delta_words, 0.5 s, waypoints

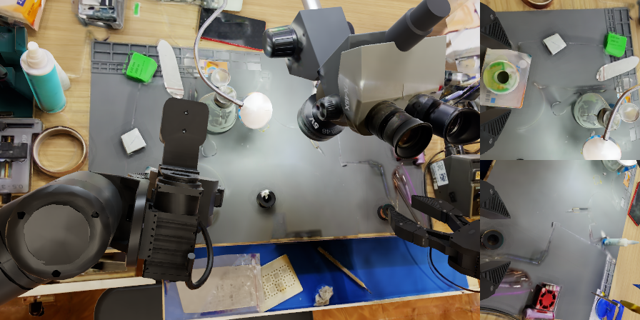R 496 656 126, -27 79 55, 90 1 44, 56. L 56 609 136, 3 95 31, 100 0 -9, 78. Camera 719, 24 93 28, 97 -26 0

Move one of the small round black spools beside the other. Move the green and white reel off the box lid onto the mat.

R left 1 down 31 near 1 tipaway 0 close 12 L left 3 down 31 tipaway 0 close 13
